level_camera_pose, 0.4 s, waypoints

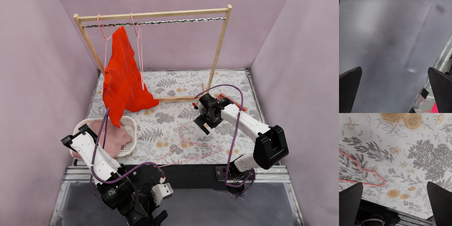R 221 851 417, -1 98 22, 75 -14 64, 90. L -72 773 12, 58 82 -3, 43 -34 -84, 93. Camera 961, -1 86 51, 100 2 0
R555713354499598522575486564090 L482693253558582497543466416093

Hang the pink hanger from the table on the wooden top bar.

R537714335493599510533493594091
